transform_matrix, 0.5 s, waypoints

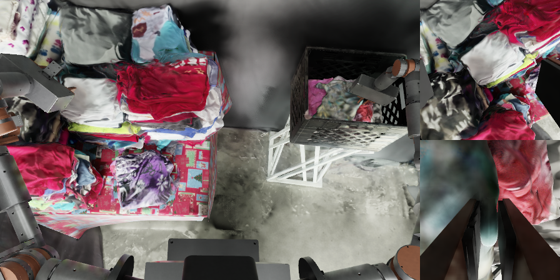R 664 -603 161, 13 -7 -99, -43 -90 1, 10. L 472 413 592, 56 1 -83, -52 -77 -36, 72. Camera 54 13 1268, 36 1 -93, 1 -100 0
right matrix: 0.894 -0.430 0.125 0.664 -0.425 -0.903 -0.066 -0.603 0.142 0.006 -0.990 0.161; gripper: 0.010
left matrix: 0.643 -0.525 0.558 0.472 -0.635 -0.772 0.006 0.413 0.428 -0.358 -0.830 0.592; gripper: 0.072

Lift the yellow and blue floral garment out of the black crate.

right matrix: 0.867 -0.477 0.143 0.662 -0.469 -0.879 -0.084 -0.584 0.166 0.006 -0.986 0.242; gripper: 0.000
left matrix: 0.646 -0.517 0.561 0.472 -0.633 -0.774 0.014 0.416 0.427 -0.364 -0.828 0.594
